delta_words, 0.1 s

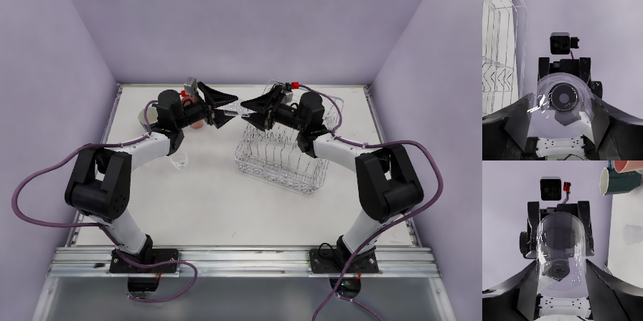R 18 587 503, -87 2 48, 1 100 -3, 50. L -24 589 521, 84 3 54, 1 -100 4, 62. Camera 855, 0 87 49, 100 0 0

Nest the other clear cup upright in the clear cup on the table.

R close 33 L close 41
